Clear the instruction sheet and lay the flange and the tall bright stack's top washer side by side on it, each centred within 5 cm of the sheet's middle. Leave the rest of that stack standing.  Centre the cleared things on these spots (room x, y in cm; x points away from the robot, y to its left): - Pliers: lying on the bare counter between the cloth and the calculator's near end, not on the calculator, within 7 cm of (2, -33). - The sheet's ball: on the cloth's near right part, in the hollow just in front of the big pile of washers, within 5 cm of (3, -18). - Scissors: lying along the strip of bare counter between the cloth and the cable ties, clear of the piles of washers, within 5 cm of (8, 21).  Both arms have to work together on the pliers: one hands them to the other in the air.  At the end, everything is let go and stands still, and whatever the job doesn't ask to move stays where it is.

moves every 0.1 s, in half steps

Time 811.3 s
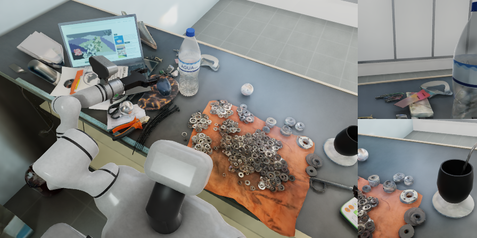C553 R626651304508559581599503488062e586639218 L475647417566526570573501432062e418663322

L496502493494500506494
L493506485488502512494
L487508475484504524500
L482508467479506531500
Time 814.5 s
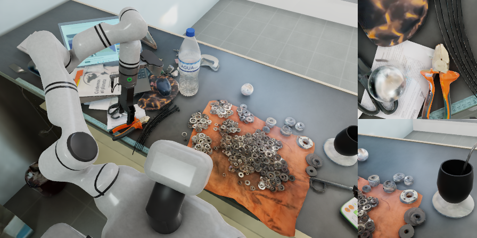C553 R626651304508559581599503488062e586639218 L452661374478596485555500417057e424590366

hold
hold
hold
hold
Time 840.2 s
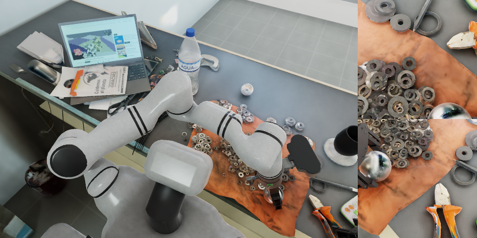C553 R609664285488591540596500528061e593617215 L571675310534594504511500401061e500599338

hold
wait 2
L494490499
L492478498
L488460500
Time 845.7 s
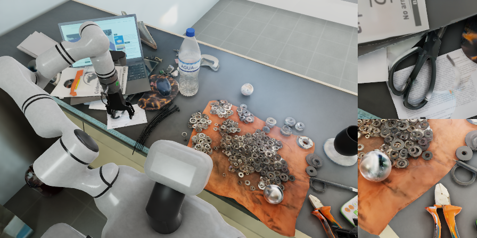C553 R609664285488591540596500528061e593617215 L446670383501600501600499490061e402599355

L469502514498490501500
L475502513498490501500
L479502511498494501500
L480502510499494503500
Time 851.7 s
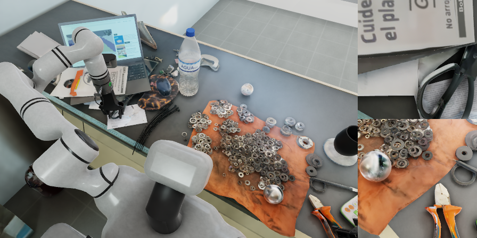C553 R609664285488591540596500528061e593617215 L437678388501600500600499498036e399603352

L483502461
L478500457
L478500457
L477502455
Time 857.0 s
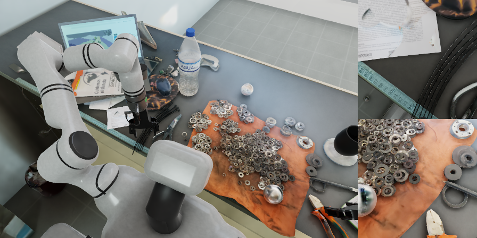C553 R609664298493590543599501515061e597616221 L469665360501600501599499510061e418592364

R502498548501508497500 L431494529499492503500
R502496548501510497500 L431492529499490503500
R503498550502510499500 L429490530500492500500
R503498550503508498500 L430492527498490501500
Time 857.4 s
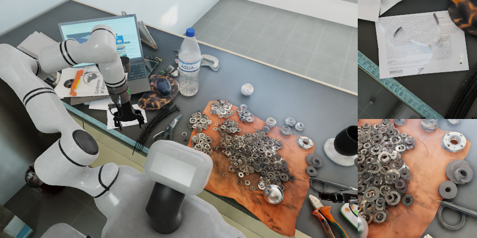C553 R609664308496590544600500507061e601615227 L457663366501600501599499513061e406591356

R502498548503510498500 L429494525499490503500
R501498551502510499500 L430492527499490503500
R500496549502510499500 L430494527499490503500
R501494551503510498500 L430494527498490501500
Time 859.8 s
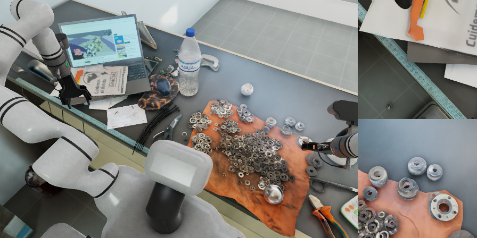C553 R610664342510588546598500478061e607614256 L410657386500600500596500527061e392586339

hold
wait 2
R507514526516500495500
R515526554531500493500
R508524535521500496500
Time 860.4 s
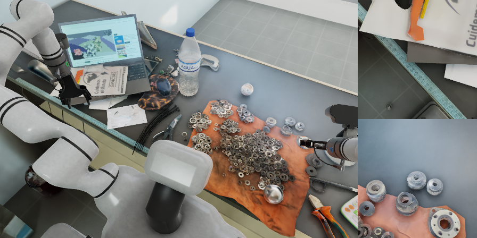C553 R612667348513582556598499478061e606620253 L410657386500600500596500528061e392586339

R508524535522500498500
R513526555532500494500
R508524535521502496500
R499528522509500499500
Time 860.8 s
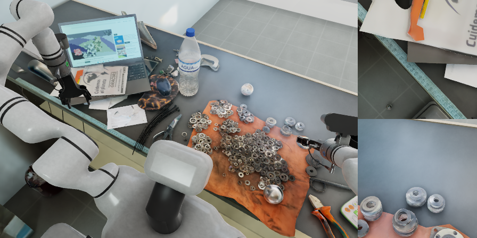C553 R614671356516572567597499478061e603630250 L410657386500600500596500528061e392586339

R503530528506500499500
R504536521
R502528515
R501514509501500502460
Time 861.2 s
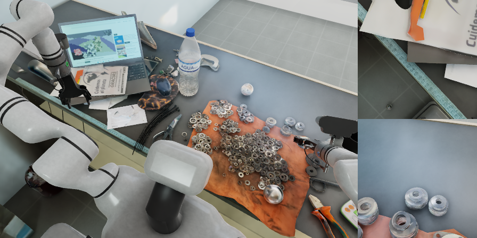C553 R614677360516571569597500477055e601634252 L410657386500600500596500528061e392586339

R499504503501500502460
R498498501500498500460
R500498500500498500460
R501498502500500500460
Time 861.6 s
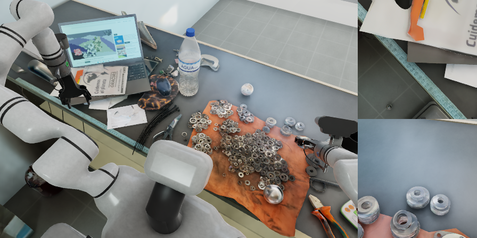C553 R614677360515571569598500478047e601635252 L410657386500600500596500528061e392586339

R503498501500502500460
R503484501
R500470500
R493438500
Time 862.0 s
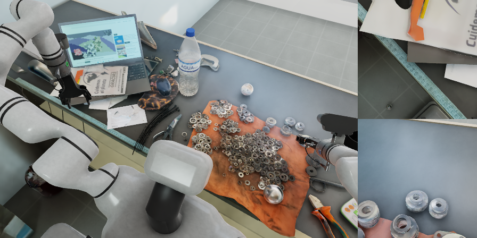C553 R614673360516571568597500477047e602633253 L410657386500600500596500528061e392586339

R486420497
R491444501
R498480501
hold
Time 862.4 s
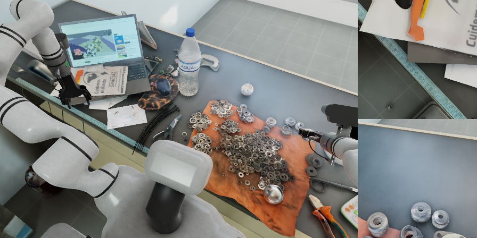C553 R613665360516571569597500478047e604628254 L410657386500600500596500528061e392586339

hold
hold
R479498504500494500490
R459498509500490500490
R437500516500486500490
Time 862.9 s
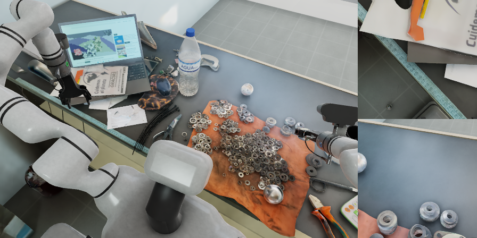C553 R607664361513571569598500482047e604628255 L410657386500600500596500528061e392586339

R426500517500486500490
R427498519503486501490
R429498518502484499490
R428500516500484500490
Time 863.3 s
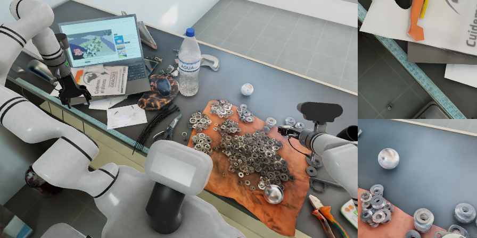C553 R593665364506571570600500492047e603629260 L410657386500600500596500528061e392586339

R427498519500486500490
R427496519501486502490
R424496518500484500490
R428498516500486500490
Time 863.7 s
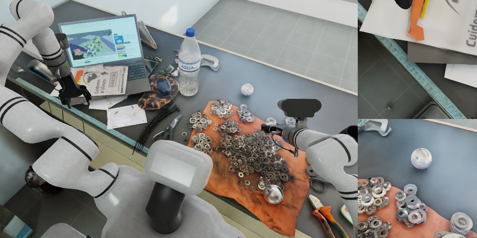C553 R579664367499571570600500501047e602630267 L410657386500600500596500528061e392586339

R427498519502484499490
R425498520503484501490
R426498517501486502490
R426496517500486500490
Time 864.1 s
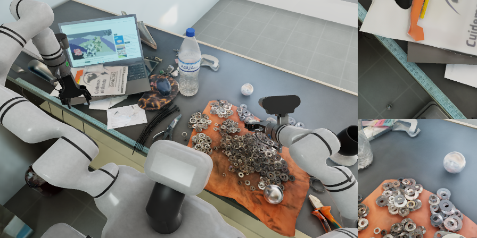C553 R565664370492571570599500511047e599631274 L410657386500600500596500528061e392586339

R424496518500484500490
R426496517500484500490
R428498516500486500490
R426498517503486501490
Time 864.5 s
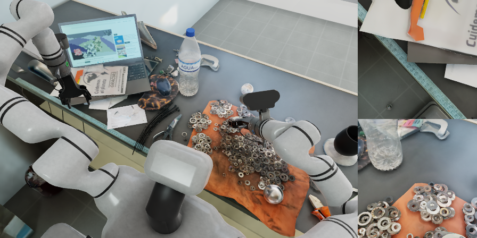C553 R551664373485571569598500521047e595630283 L410657386500600500596500528061e392586339

R426498517501484502490
R426498517501484502490
R422496518500484500490
R423498517500486500490
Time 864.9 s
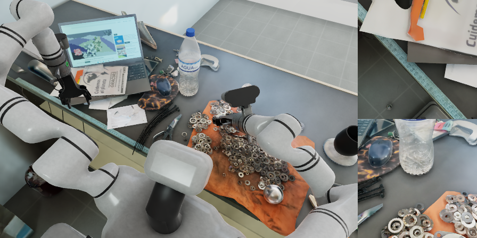C553 R537664377478571567595500531047e590630290 L410657386500600500596500528061e392586339

R425498516501486502490
R423500512501488502490
R425500511500488500490
R423500508500488500490
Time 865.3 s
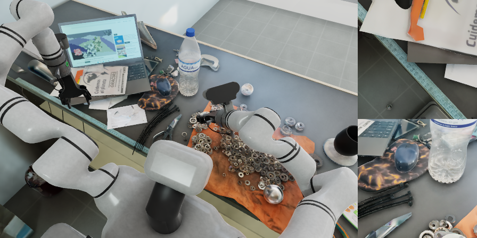C553 R522664379473571565592500539047e583630298 L410657386500600500596500528061e392586339

R424502507500488500490
R423502505500488500490
R423500508503490501490
R420500507501490502490
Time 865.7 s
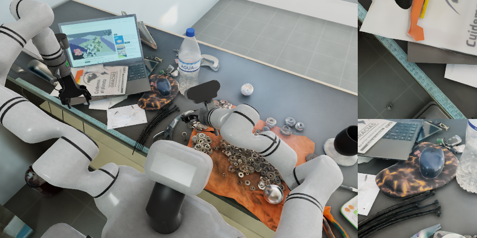C553 R508664381469571563589500545047e575630304 L410657386500600500596500528061e392586339

R423502505501488502490
R424502507500488500490
R422504506500490500490
R422502506501490502490
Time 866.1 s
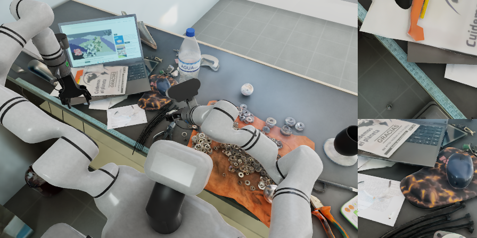C553 R494665382464571561586500551047e566629309 L410657386500600500596500528061e392586339

R420502504501488502490
R422502506500488500490
R422502503500490500490
R422502503500490500490
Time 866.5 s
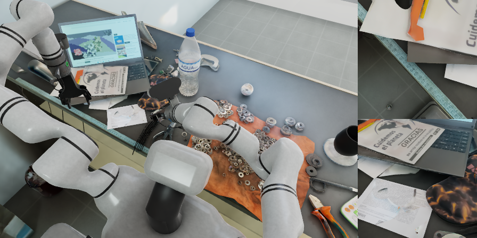C553 R479666383460571558582500557047e556627313 L410657386500600500596500528061e392586339

R420502504501488502490e457472517
R423502505501490502490e458468516
R426500506500490500490
R423500505500490500490
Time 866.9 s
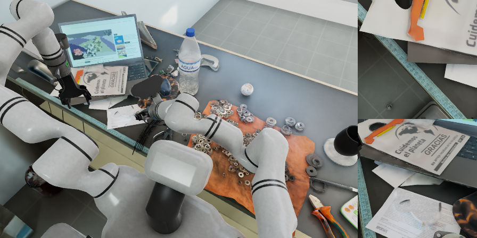C553 R465666385456571555578500562047e547622315 L410657386500600500596500528061e392586339

R421502502500488500490
R424510502500488500490
R423516505498488501490e444474501
R442514501498490501490e461472501
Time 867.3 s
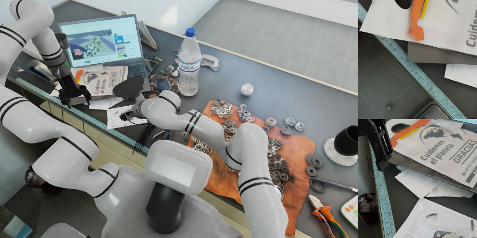C553 R451669386452571551573500568047e536618316 L410657386500600500596500528061e392586339

R452520506501490502490
R451534512501488502490
R457542506498490501490
R462536500498492501490
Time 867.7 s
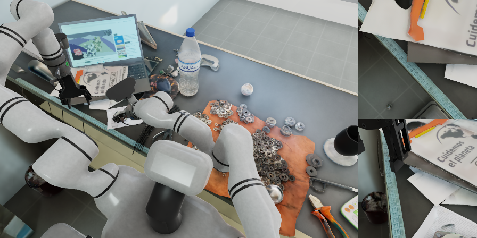C553 R443674389448571548568499574047e528618315 L410657386500600500596500528061e392586339

R480524498e479494496
R491514496e496490500
R497500502501500502516
R499498503501500502516
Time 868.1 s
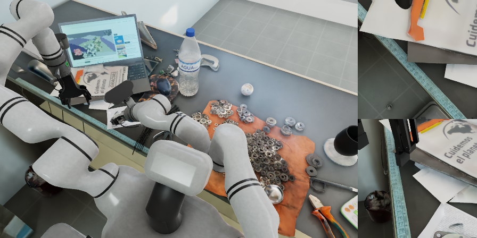C553 R441677388447571547567500575052e526617314 L410657386500600500596500528061e392586339

R500498500500500500514
hold
hold
hold
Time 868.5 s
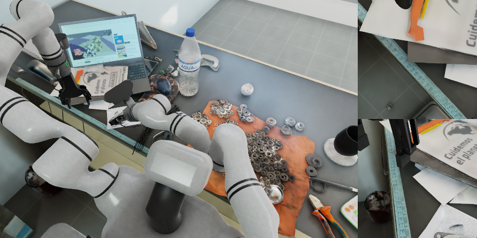C553 R441677388447571547567500575061e526617314 L410657386500600500596500528061e392586339

hold
R504480500
R510460496
R510446496
R511448495
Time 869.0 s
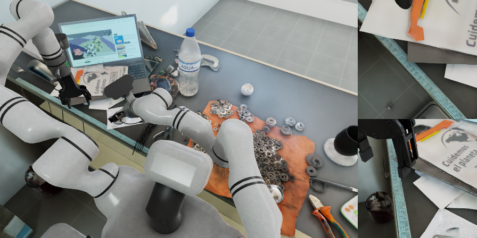C553 R443670387448571547567500574061e529614315 L410657386500600500596500528061e392586339

R509468499
R503488501e507484503
Re503490501
R498496501
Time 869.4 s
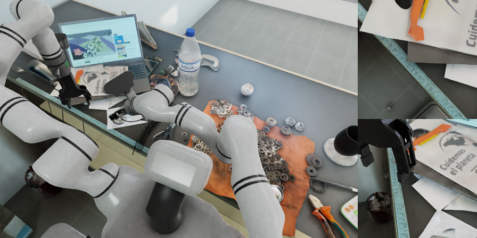C553 R444667387448571547567500574061e530611316 L410657386500600500596500528061e392586339

R498496501
hold
hold
hold
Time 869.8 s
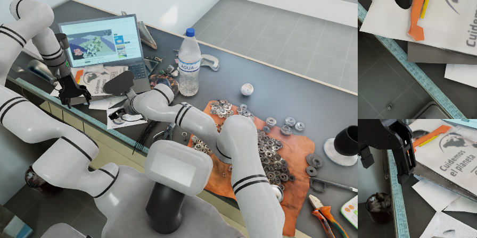C553 R443667387448571547567500574061e531611316 L410657386500600500596500528061e392586339

R522498501500504500460
R543498502500510500460
R567498506499514498467
R576496505499516498486
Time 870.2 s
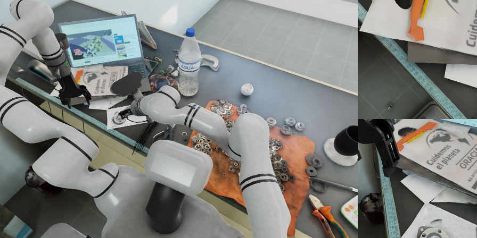C553 R452666387451571550572501569019e538610317 L410657386500600500596500528061e392586339

R579494506499516498500
R580496504501516497500
R580496504501516497500
R578498504499516498500
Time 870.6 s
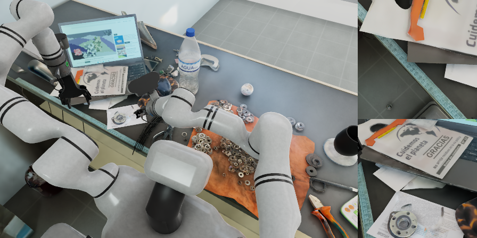C553 R465666387457572554578500562017e548610317 L410657386500600500596500528061e392586339

R579496506499516498500
R580498504499516498500
R579496506499516498500
R579498503499518498500
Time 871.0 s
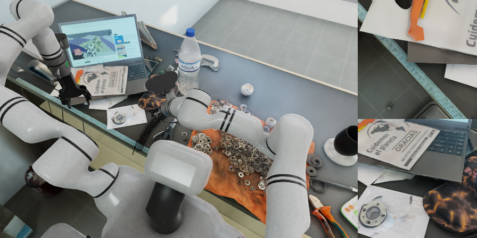C553 R482665387464573559586501552017e559609315 L410657386500600500596500528061e392586339

R579498503499518498500
R579498503499516498500
R579498503499516498500
R579498503499518498500
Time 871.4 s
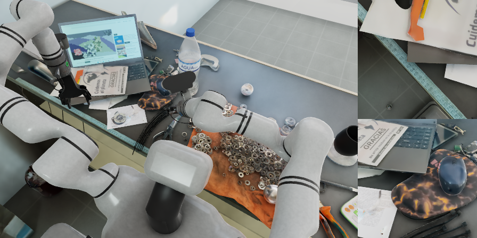C553 R496664388471573562591500542017e567608312 L410657386500600500596500528061e392586339

R579498503499518498500
R579498503499518498500
R581498502497518499500
R574496501497516499500
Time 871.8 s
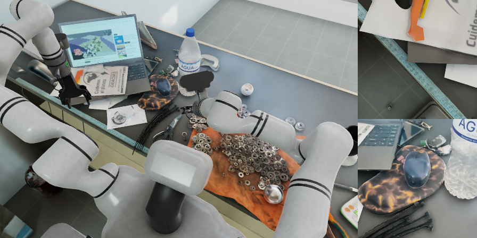C553 R511664388480574564595500531017e574608309 L410657386500600500596500528061e392586339

R574498494494524501500e522506486
R575500489492532502500e515506491
R551504492494522501500
R551502492493524500500
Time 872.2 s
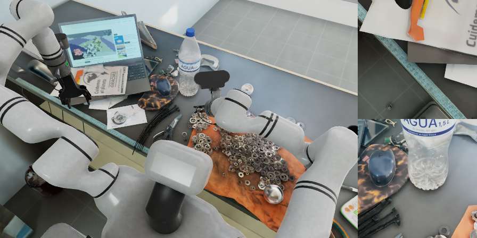C553 R524664386490577563599503513017e577608307 L410657386500600500596500528061e392586339

R565502488490532504500
R549500491494522501500
R549500491494524501500
R563502487489532502500
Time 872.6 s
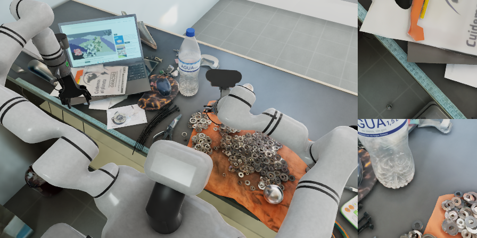C553 R535664384500580559600505493017e578606307 L410657386500600500596500528061e392586339

R549500491491522501500
R547500492492524502500
R560502487490532504500
R549500491494522501500
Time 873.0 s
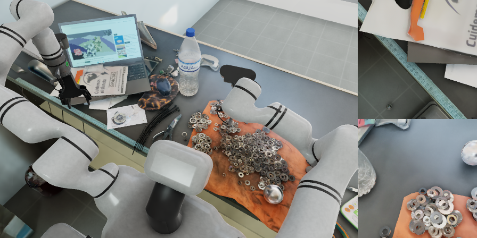C553 R545664382510584554597505475017e578604306 L410657386500600500596500528061e392586339

R548500489494522501500
R562502486490532504500
R550500490492524502500e498504501
R546498491492524502500e497504502
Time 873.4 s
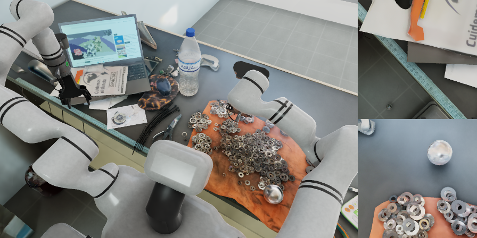C553 R556664380517587547591505458017e579604306 L410657386500600500596500528061e392586339

R559506485490532504500
R545504489492522502500
R543500490492522502500
R554500488492530502500
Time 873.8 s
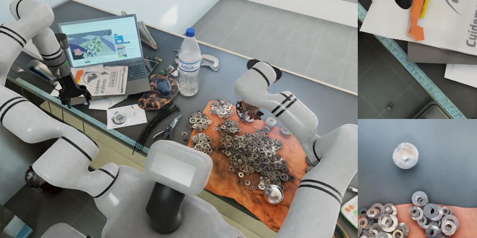C553 R566665378523589538581504442017e578603307 L410657386500600500596500528061e392586339

R545500489494524501500
R536500490494518501500
R537502491494520501500
R537500491494520501500
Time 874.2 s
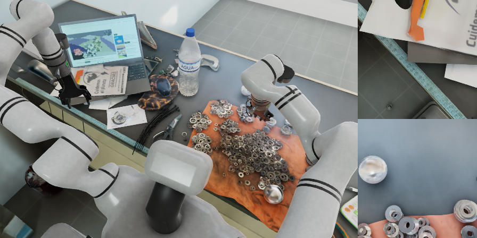C553 R574665376527591531572502430017e577602307 L410657386500600500596500528061e392586339

R528500492494514501500
R519502493497510502500
R515504493497510502500
R513504494497508502500
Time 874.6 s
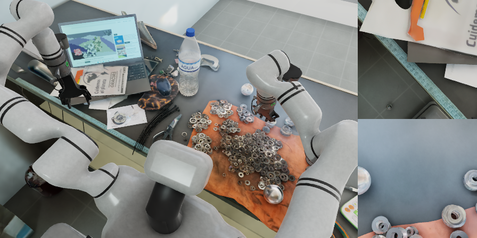C553 R578665375529592527566501425017e576601308 L410657386500600500596500528061e392586339

R511502495497506499500
R510502496497506499500
R511502495497508502500
R511502495497506502500
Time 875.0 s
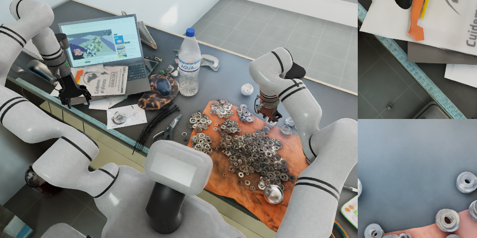C553 R581665375529593524562500422017e575600308 L410657386500600500596500527061e392586339

R505502497
hold
R496504498
R496504498
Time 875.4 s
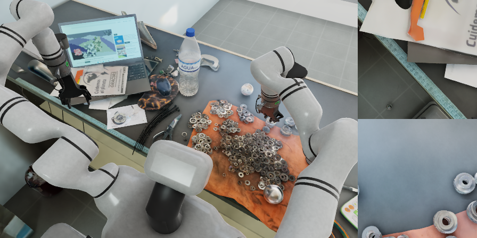C553 R582665375529593523562500421017e575600308 L410657386500600500596500527061e392586339

R496504498
hold
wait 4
R504502502
R508506505
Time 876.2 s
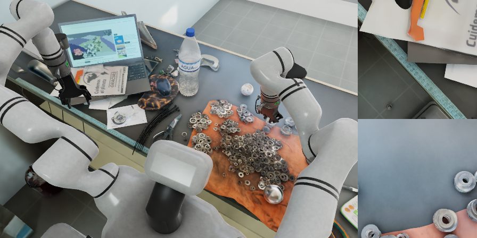C553 R582665375529593523562500422017e575601308 L410657386500600500596500527061e392586339

R510506508
R510506508
R510506508
R510506508
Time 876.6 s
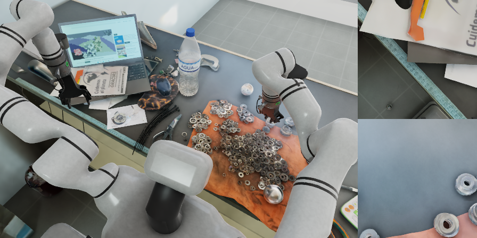C553 R583667376529593523562500422017e575601308 L410657386500600500596500527061e392586339

R511506507
R511506507
R511508507
R510508508
